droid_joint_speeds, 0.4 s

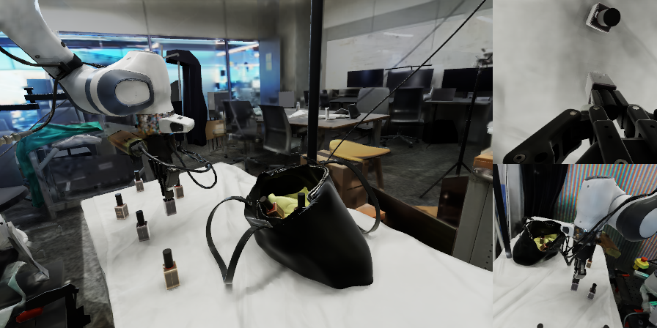R joints -48 4 66 -138 -3 141 11, 467 167 109, 0 3 -100, -16 99 3, 17. Camera 322 -469 389, 50 80 -32, 84 -55 -5

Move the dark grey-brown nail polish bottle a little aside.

[0.01, 0.17, -0.08, -0.07, -0.27, 0.12, 0.14, 1.00]
